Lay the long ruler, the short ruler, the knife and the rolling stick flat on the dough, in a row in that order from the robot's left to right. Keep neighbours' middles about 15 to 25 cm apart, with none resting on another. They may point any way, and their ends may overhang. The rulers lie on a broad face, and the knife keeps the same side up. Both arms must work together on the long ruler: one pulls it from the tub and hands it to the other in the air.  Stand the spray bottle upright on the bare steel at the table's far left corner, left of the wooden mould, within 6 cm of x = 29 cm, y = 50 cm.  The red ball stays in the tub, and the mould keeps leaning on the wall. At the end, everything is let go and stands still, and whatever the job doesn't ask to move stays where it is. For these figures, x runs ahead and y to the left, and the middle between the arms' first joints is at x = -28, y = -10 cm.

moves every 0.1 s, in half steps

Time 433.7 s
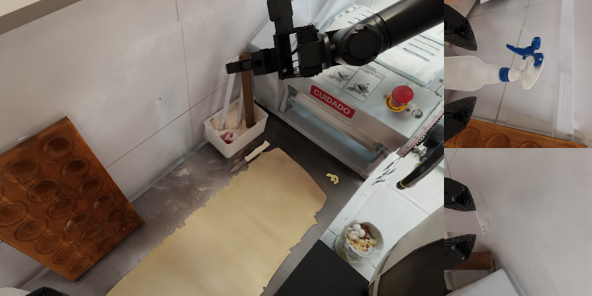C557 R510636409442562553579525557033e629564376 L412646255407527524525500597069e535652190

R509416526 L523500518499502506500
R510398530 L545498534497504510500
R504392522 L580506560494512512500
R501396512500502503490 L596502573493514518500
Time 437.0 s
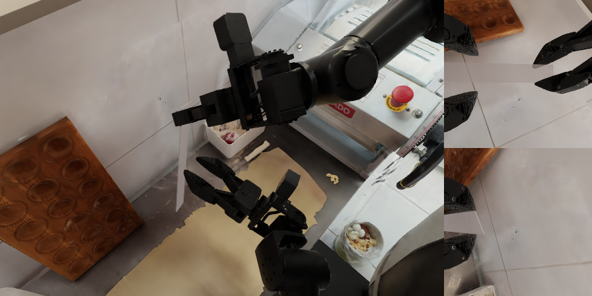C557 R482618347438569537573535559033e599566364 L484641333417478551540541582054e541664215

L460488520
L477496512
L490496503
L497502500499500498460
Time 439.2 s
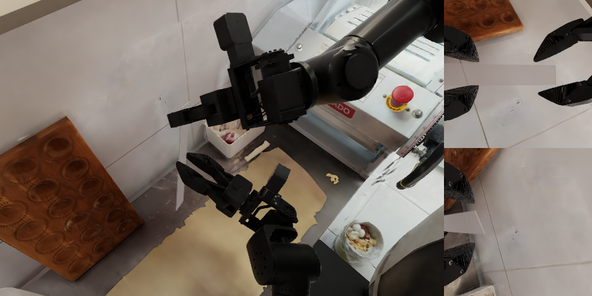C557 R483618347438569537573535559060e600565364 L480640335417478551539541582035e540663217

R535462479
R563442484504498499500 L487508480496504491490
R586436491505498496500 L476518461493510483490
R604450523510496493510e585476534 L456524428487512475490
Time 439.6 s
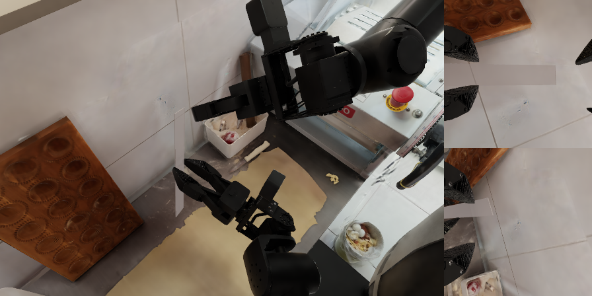C557 R498608345440570538574531560062e610560368 L478644331418489557549540578035e539661210

R614466550514492489510e604484540 L446534410483516467490
R620478565516494488515 L436528393481516464490
R620478565518496487510 L430532385479518461490
R621480562518494487513 L425526382480518463490
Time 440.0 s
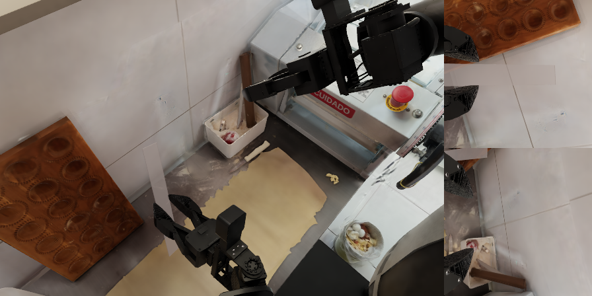C557 R523604358444571543572515567077e633558374 L468655312431522569572531562035e536652189

R619478564516494488510 L421528380478516464490
R608480559514496489512e616500499 L422530378477514465490
R598482555513496490508e603502491 L422532378475514466490
R574484540510498493508 L428538379472516466490
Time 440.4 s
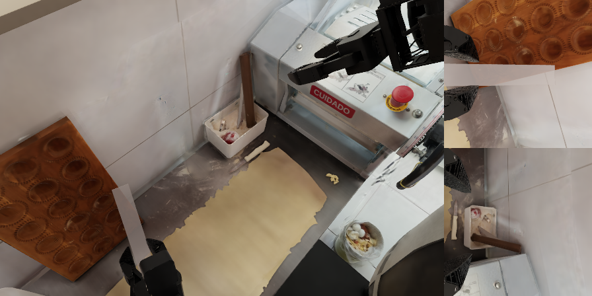C557 R544601369448571548570502571089e654559375 L457664290454552572588517545035e530638176

R553488531506500495505 L434542380471516467490
R528494514 L446550380465514469490
R509498506 L459558381461514471490
Re506486491 L473562386457516475490
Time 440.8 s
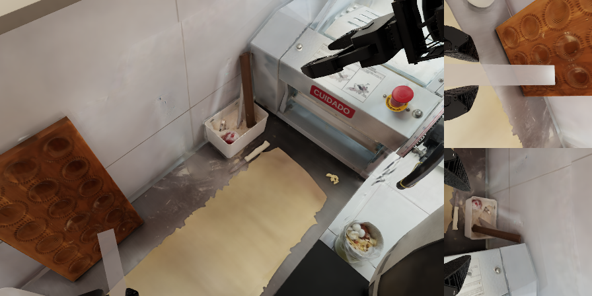C557 R549600372449571550570500571092e660560374 L449676266478577559595504530035e519620171

Re506484491 L482570384452516478490
L491572394455516483490
L497574402461514484490
L506572431476508488490
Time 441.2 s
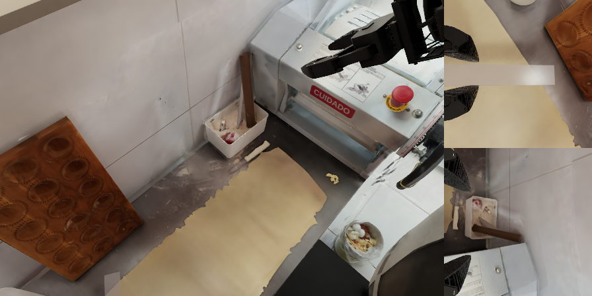C557 R549600372450571550570500571092e660559373 L447690246493593537598500519035e511607172

L506566458489502496490
L507552480
Re506484491 L504538492
Re504486492 L502518499
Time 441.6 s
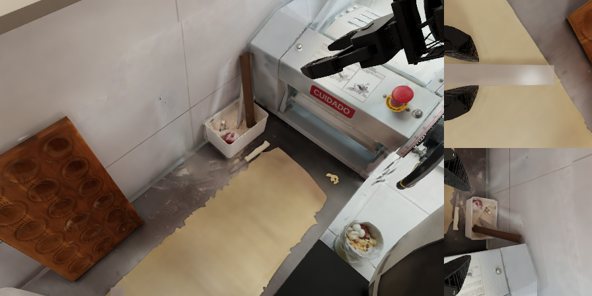C557 R549600372449571550570500571092e661558373 L448699242494594534598499519035e511606173

hold
L498498501500502500515
L498498501500502500515
L498498501498500501513
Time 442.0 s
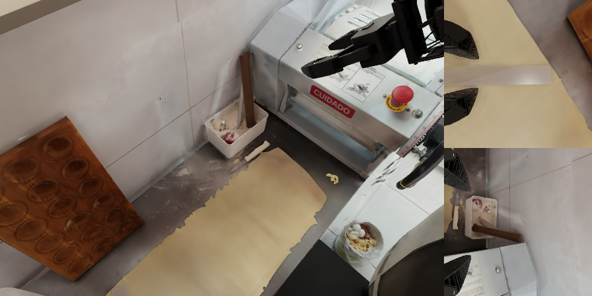C557 R549600372450571550570500571092e661557372 L447699242494594534598499519045e511606173

L500500500498500501506
hold
hold
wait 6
L498474504512500503500
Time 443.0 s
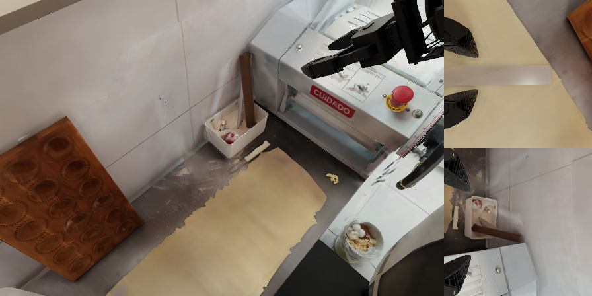C557 R549600372450571550570500571092e661557372 L448698242494594535598500518049e512607172

L497448510525500504500
L514446552535494507500
L528456589537492510500
L550470618536492508492
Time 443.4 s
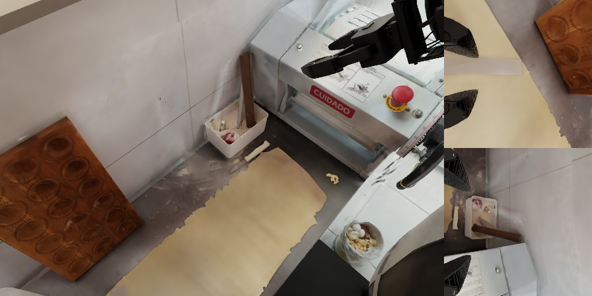C557 R549600372450571550570500571092e661557372 L451690254487583554598501522048e521617168

L553478625536490508492
L565484631535496507490
L565486631532496506494
L568488629528502507493
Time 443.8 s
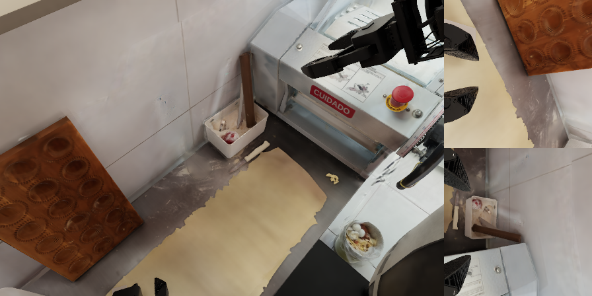C557 R549600372450571550570500571092e661557372 L462687280479568570596502527038e527630171

L572488628525508507495
L577492624518514507494
L582496624512520506500
L585496621506528508500
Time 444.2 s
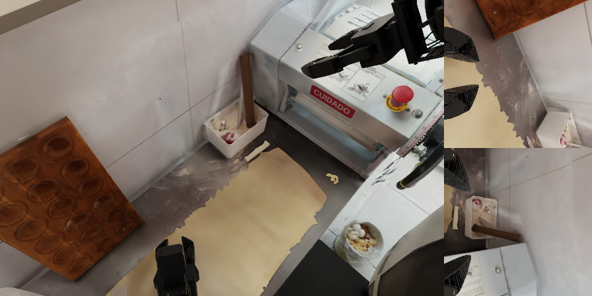C557 R549600372450571550570500571092e661557372 L477686305484559579599505516032e525638180

L585498619502532509500
L587498615498536511500
L591500612494540512500
L593502613493542510500
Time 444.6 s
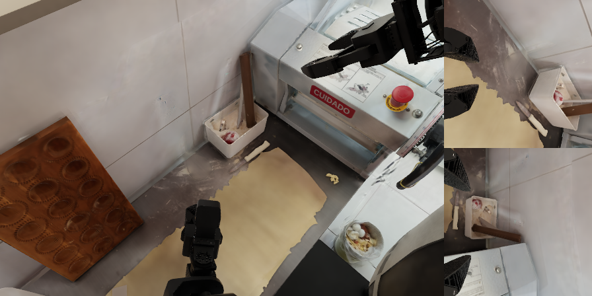C557 R549600372450571550570500571092e661557372 L495686327500561579599513490032e515641196

L592500614493542510500
L593502613493542510500
L594500614494542512500
L593500613492542513500
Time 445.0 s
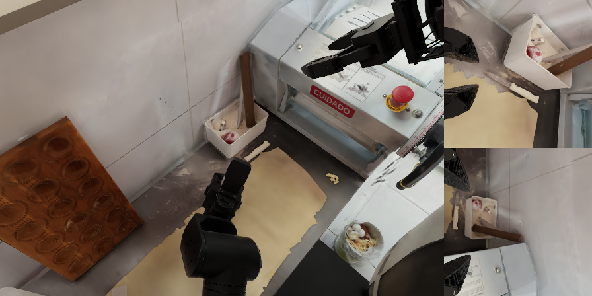C557 R549600372450571550570500571092e661557372 L513687349518566573590520461032e508643220

L592502611491542512500
L583500603493538510500
L573500592493534510500
L556500568496524508500
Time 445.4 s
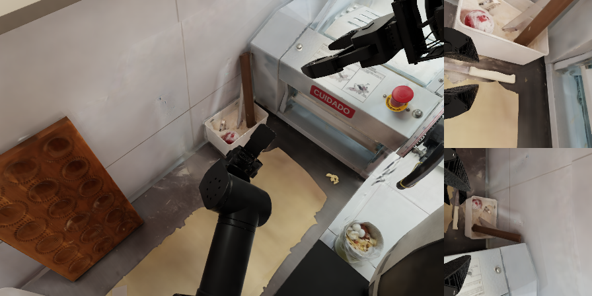C557 R549600372450571550570500571092e661557372 L529688368530572563575523438032e506639243

L541500552498518507500
L521502525497510502500
L506498511
hold
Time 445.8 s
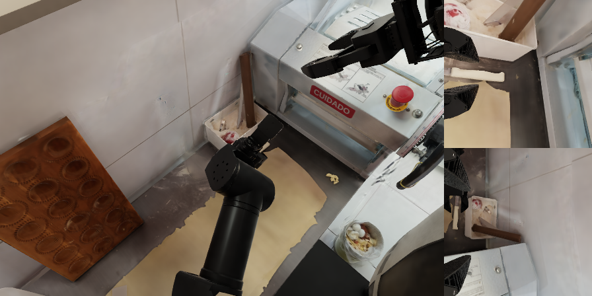C557 R549600372450571550570500571092e661557372 L533688373532573560571524433032e507637251

hold
L503498500
L503498500
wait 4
L517514520494500495500
L531528539487498490500
L535540544491498492500
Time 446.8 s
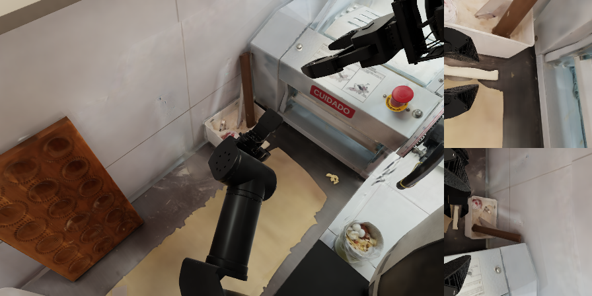C557 R549600372450571550570500571092e661557372 L537691378536574557572517433032e510637257

L528550541496500495500
L515548524
L507540510
L498522504
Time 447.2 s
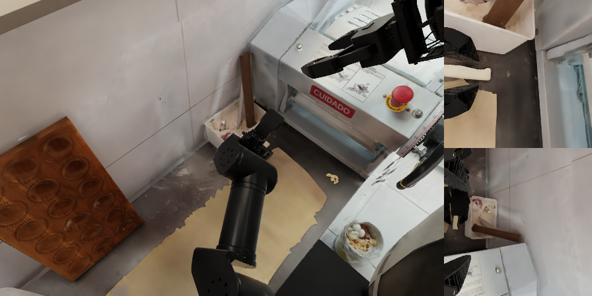C557 R549600372450571550570500571092e661557372 L540699383537574556572515432032e515638263

L499510498
L497504500498498501468
L497504500498498501468
L497502500500500500478
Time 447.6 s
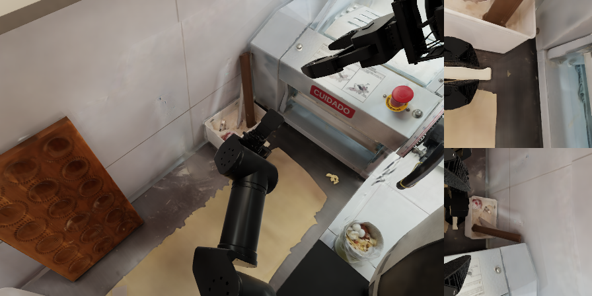C557 R549600372450571550570500571092e661557372 L540699383537574556572515432016e516638263

L496504498500500500484
L496504498498498501484
L496502498498498501484
L499502498
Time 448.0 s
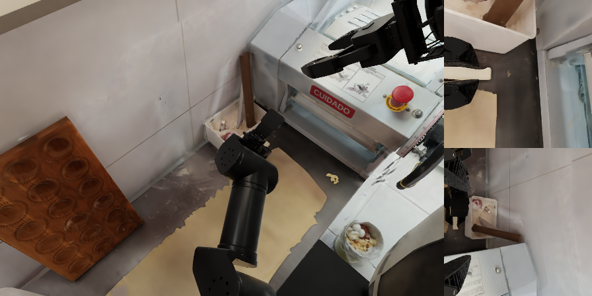C557 R549600372450571550570500571092e661557372 L540699383537575556572515433016e515638263

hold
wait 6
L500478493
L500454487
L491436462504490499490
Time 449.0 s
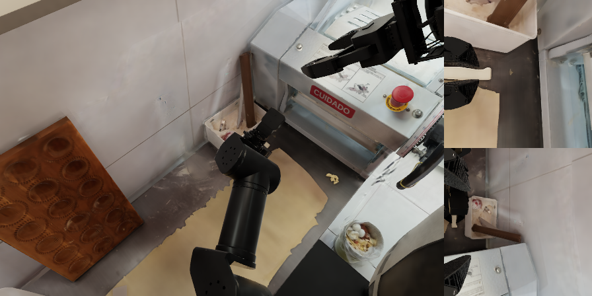C557 R549600372450571550570500571092e661557372 L539695379535576556574514434016e514638260

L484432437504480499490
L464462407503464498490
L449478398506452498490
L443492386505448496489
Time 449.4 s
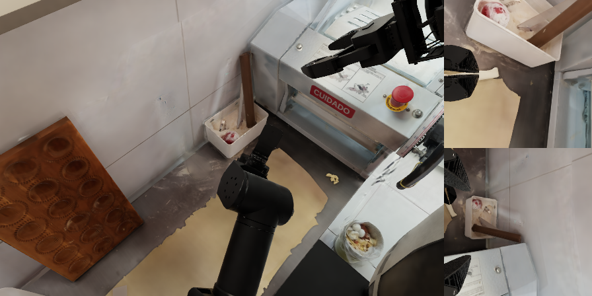C557 R549600372450571550570500571092e661557372 L529690360516575564590516459000e512645242

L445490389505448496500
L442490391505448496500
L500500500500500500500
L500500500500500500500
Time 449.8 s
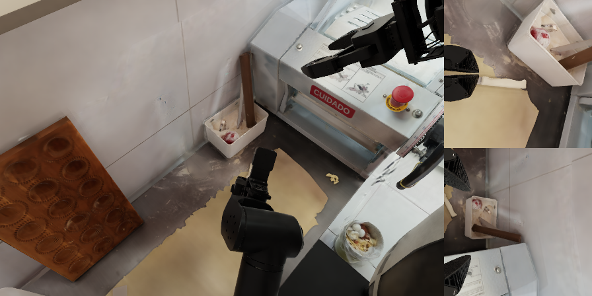C557 R549600372450571550570500571092e661557372 L522690347503575566596516479000e518653230

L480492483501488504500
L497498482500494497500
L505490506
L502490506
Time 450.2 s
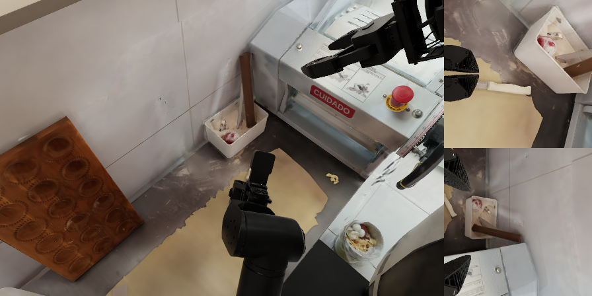C557 R549600372450571550570500571092e661557372 L520691345500575566597516482000e519654229

L502492506
L502492506
L501494504
L501496502
hold
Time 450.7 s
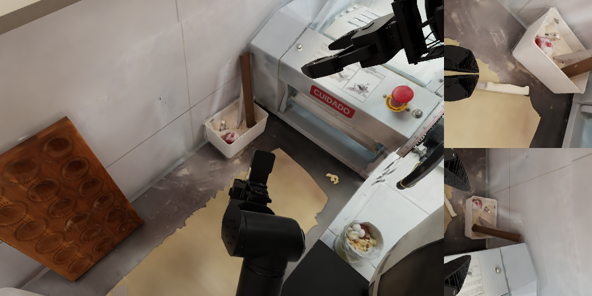C557 R549600372450571550570500571092e661557372 L520690345500575567597516482000e519654230

hold
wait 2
L512498516499508496533
L525496534498516491533
L528496544497520490524
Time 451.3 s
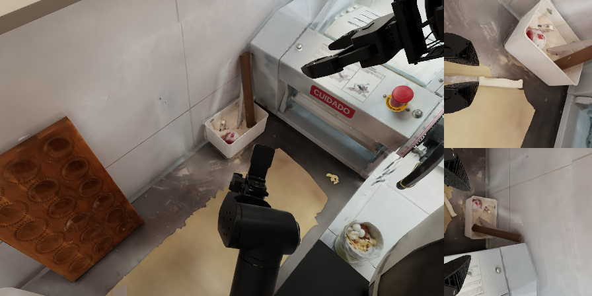C557 R549600372450571550570500571092e661557372 L524689350509575566596511475026e517652233

L533498548493522488508
L523516541495516494500
L511530532499508498500
L510542513
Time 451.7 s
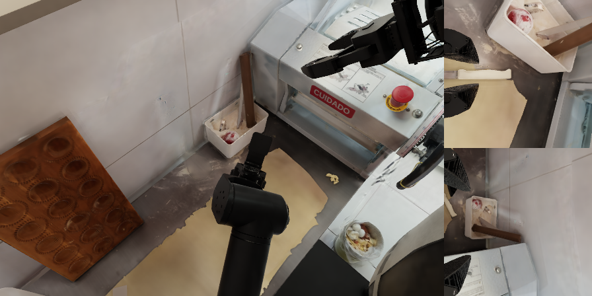C557 R549600372450571550570500571092e661557372 L528692357519575563594506465030e514648239

L507536510
L505530506
L505530504e498498501
L502518503e496496501
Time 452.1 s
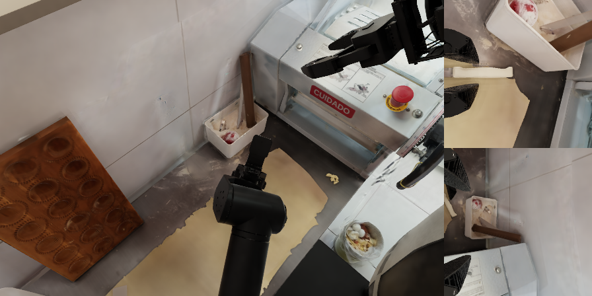C557 R549600372450571550570500571092e661557372 L529698359519575563594505465030e514648240

L497508500
L497502500500500500470
L499504498500500500470
L498504497498500501480
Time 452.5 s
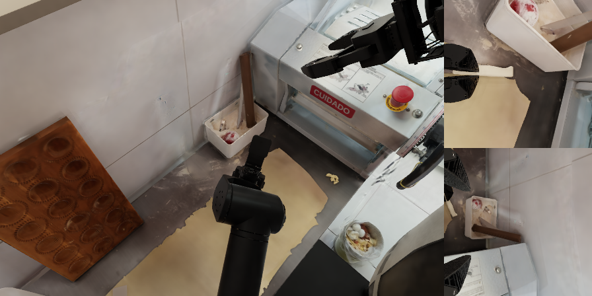C557 R549600372450571550570500571092e661557372 L529698359519575563594505465001e514648240

L500504497
L500504497
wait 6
L498486494499498498533
L497472490499498498533
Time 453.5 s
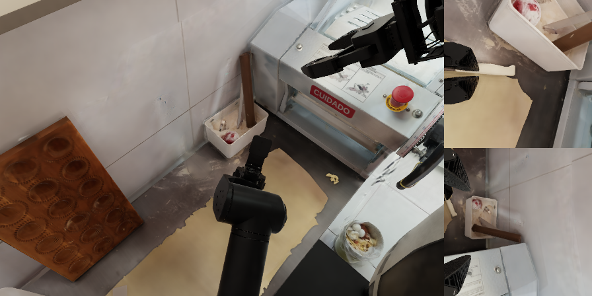C557 R549600372450571550570500571092e661557372 L529697357519576562594505465014e514648240

L498474497503500500526
L496480505506500501510
L496488505
L496490505
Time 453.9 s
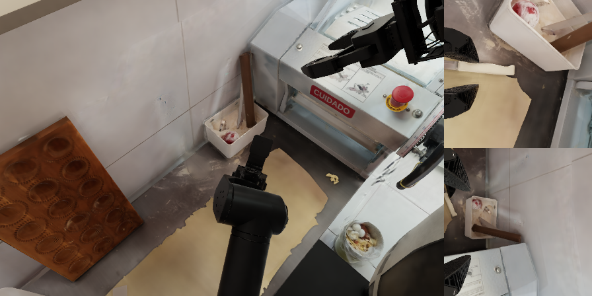C557 R549600372450571550570500571092e661557372 L529696357519576562594505466032e513648239

L496490505
L496490505
L498494504
L500496503
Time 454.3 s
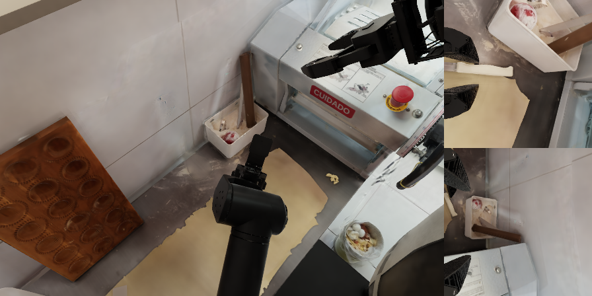C557 R549600372450571550570500571092e661557372 L529695357519575563594505466032e513648239

hold
hold
L491512504497506500500
L483524507496510501500
L481532504495504504500
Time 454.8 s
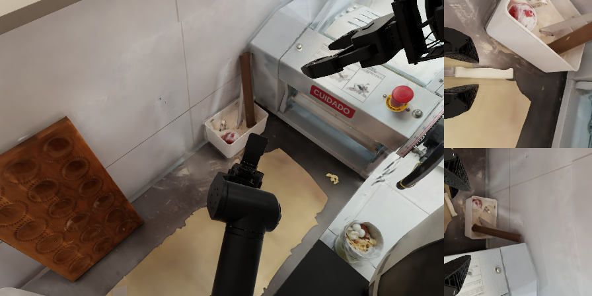C557 R549600372450571550570500571092e661557372 L527697358521576561592505462032e511646240

L493530500
L502518499
L504508499
L504504499500502500468
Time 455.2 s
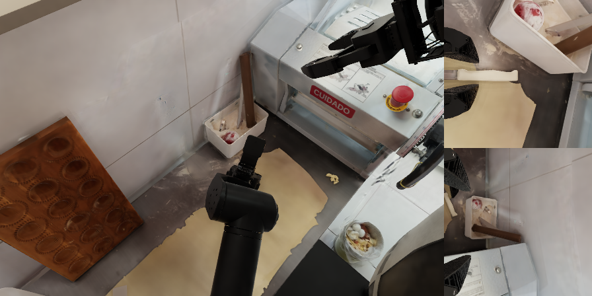C557 R549600372450571550570500571092e661557372 L526699359521576561592505462027e511646240

L503504500500502500468
L502504499498500501478
L499506498498500501485
L502504499500500500485
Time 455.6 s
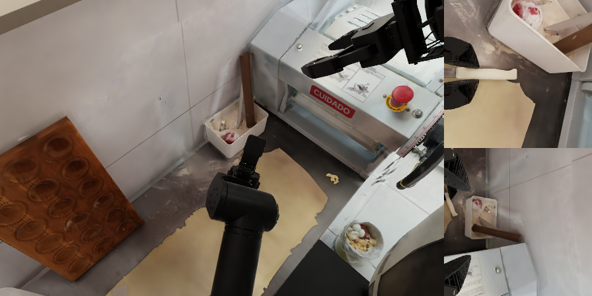C557 R549600372450571550570500571092e661557372 L526699359521576561592505462015e511646240

L500504497499500498485
L500504497
L500504497
L500504497
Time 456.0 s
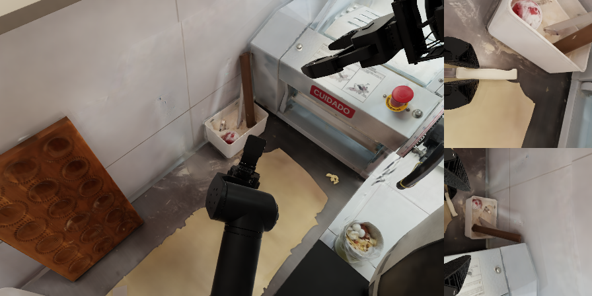C557 R549600372450571550570500571092e661557372 L526699359521576561592505461016e511646240

L500504497
L500504497
L500504497
L500504497
L500504497
L502480493
L503458488
L495438464503492500490
L486430441507484502490
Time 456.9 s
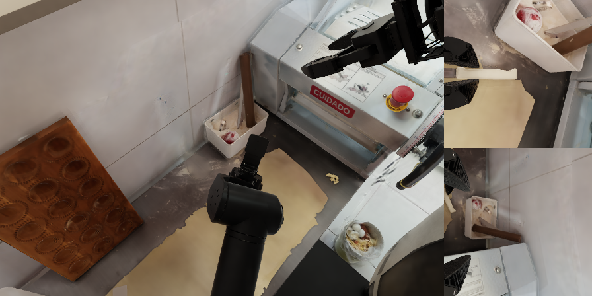C557 R549600372450571550570500571092e661557372 L526692352519578560594504466016e512647236

L472458411506472501490
L460480395506460501490
L454494385504454499490
L457494385506454498490e574540398
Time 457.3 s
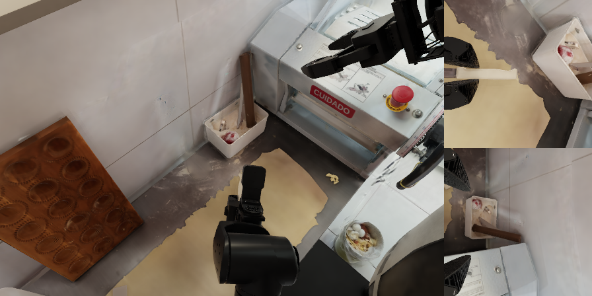C557 R549600372450571550570500571092e661557372 L518690330500576564600506493016e523655219

L457496392508458497490e569522399
L446502390504458499490
L462524421503472500490
L479542451503486500490
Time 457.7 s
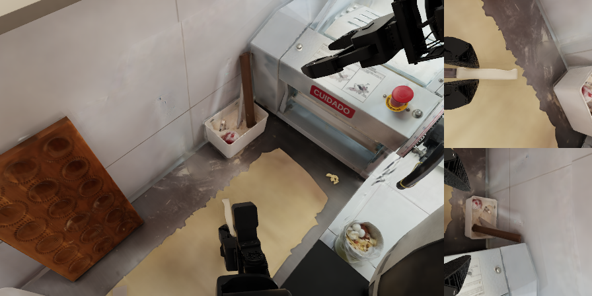C557 R549600372450571550570500571092e661557372 L510693312485574565599505516016e534657201

L487544472
L495536486e484476462
L499516498e481482481
L498506497
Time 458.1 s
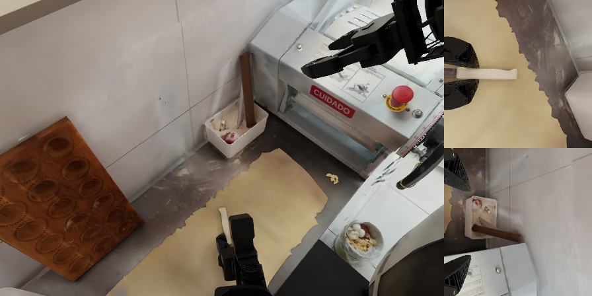C557 R549600372450571550570500571092e661557372 L509699309484575565598505518016e534654193

L498498501500500500519
L498498501500500500519
L500496503501500502516
L499494506503500500506
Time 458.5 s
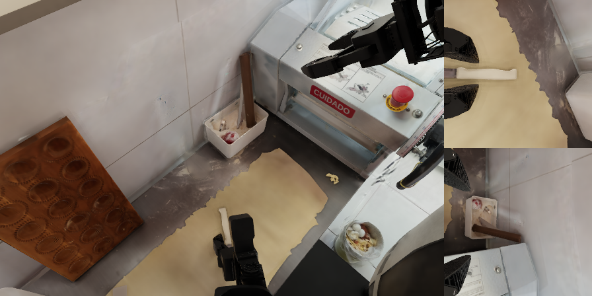C557 R549600372450571550570500571092e661557372 L509699309484575565598505518032e534654193

L500496503
hold
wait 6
L501472502
L501446504
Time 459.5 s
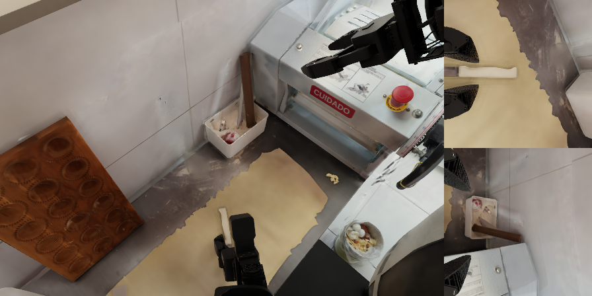C557 R549600372450571550570500571092e661557372 L510696308485576564598504517033e533654195

L501422552513502500500
L507418587523502498500e477514559
L518422611528504494506e472508563
L518432619528506494506
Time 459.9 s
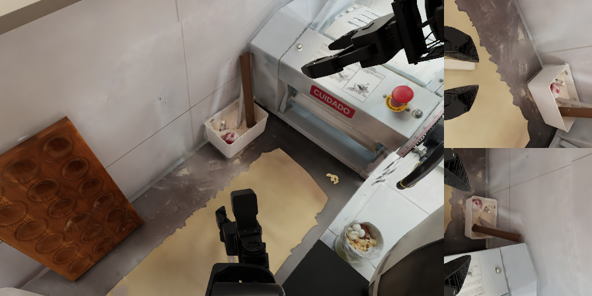C557 R549600372450571550570500571092e661557372 L512681326488565575599500516035e530657207

L524432624528506494507
L527432624528506494500
L528432626530506493505e482500570
L527434624530506493500e484498569
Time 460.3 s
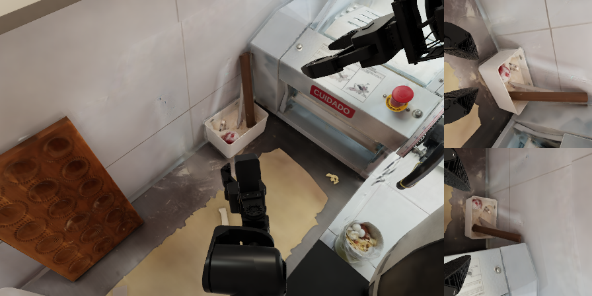C557 R549600372450571550570500571092e661557372 L516666351493547588599492512042e528659221

L528438621528506494505
L530434622528508494500
L532436623525508494505
L527438624525506494500
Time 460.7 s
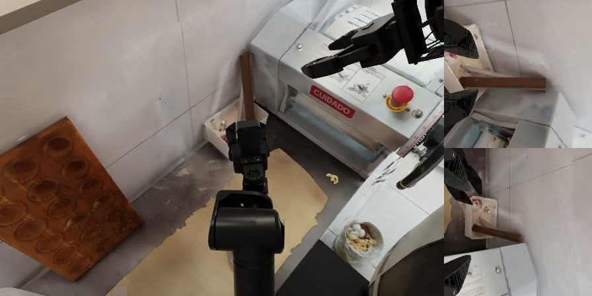C557 R549600372450571550570500571092e661557372 L521652376499529596599486505046e527658236

L524458619521504495500
L518482611513504498500e493474578
L514502586e482470560
L508510561
